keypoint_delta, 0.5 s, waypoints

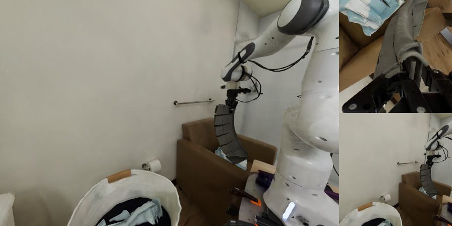R 475 175 850, 2 100 -1, 3 -1 -100, 23. Camera 446, 0 22 98, 100 -1 0

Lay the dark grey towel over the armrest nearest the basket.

R461575492502500468502499515
